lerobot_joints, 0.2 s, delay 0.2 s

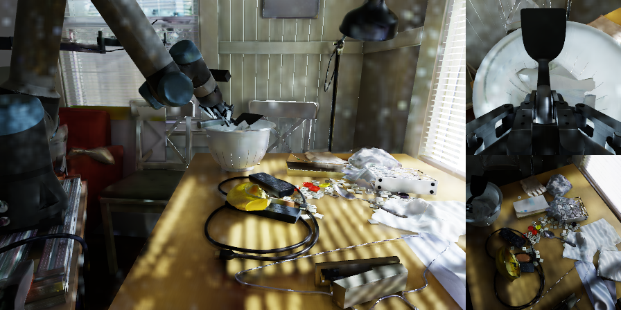R joints -181 -75 133 -186 -66 -24, 536 227 175, 57 40 -72, 53 -84 -5, 18. Camera 165 -668 322, 40 88 -27, 91 -41 0
{"j1.pos": -180.6, "j2.pos": -74.8, "j3.pos": 133.3, "j4.pos": -186.1, "j5.pos": -66.3, "j6.pos": -23.7, "grip.pos": 21}

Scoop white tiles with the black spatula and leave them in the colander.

{"j1.pos": -181.1, "j2.pos": -73.9, "j3.pos": 133.9, "j4.pos": -188.1, "j5.pos": -65.3, "j6.pos": -23.6, "grip.pos": 0}
